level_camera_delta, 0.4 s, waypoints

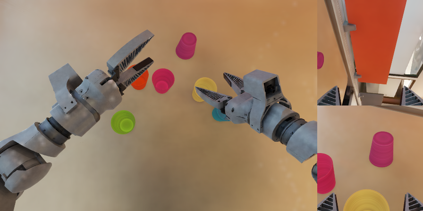R 184 498 187, -32 70 64, 89 0 46, 91. L -13 368 217, 68 7 73, 0 -99 10, 85. Camera 626, 4 97 23, 100 -4 0

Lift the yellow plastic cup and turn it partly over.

R510512461499500499507 L500500500500500500499
